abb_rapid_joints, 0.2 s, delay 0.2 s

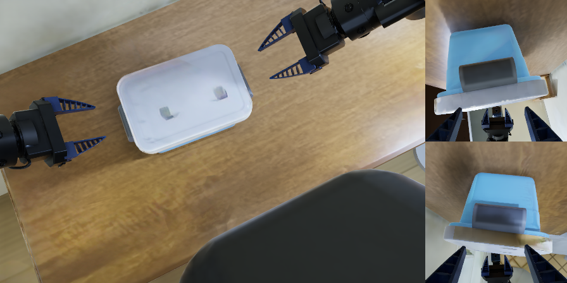R joints -73 -74 102 -59 3 -63 142, 423 -256 161, 15 77 -62, -99 8 -14, 60. L joints -81 57 -104 -60 -2 -57 -145, 456 115 163, 3 -79 -62, 98 -9 15, 59. Camera 145 10 853, 24 -12 -96, -44 -90 0
T_ROB_R: MoveAbsJ [-72.5,-73.7,102.4,-59.4,3.3,-63.4,142.1], vmax, fine, tool0;
T_ROB_R: g_MoveTo 60.0;
T_ROB_L: MoveAbsJ [-80.8,56.7,-104.5,-59.8,-2.0,-56.9,-145.4], vmax, fine, tool0;
T_ROB_L: g_MoveTo 59.3;

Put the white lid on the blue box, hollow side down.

T_ROB_R: MoveAbsJ [-72.3,-76.5,101.4,-59.7,2.7,-65.3,139.9], vmax, fine, tool0;
T_ROB_R: g_MoveTo 89.2;
T_ROB_L: MoveAbsJ [-80.8,60.2,-103.6,-61.6,-2.0,-57.8,-143.4], vmax, fine, tool0;
T_ROB_L: g_MoveTo 88.8;
